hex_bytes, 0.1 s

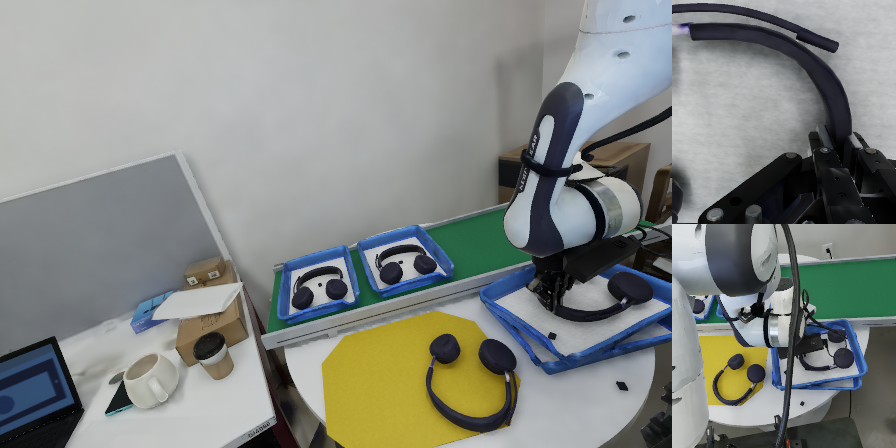R 361 533 516, 4 100 -3, -94 3 -34, 12. Camera 599, -10 40 91, 97 24 0

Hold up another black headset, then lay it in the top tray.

8048017F9800800800A36
